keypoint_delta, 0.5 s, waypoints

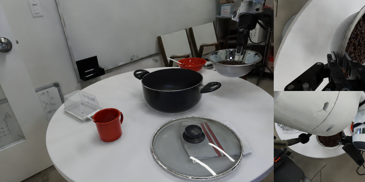R 430 255 830, -35 85 -39, -54 -52 -66, 13. Camera 398, -5 42 90, 99 12 0

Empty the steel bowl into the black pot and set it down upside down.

R419397511500506527505524549
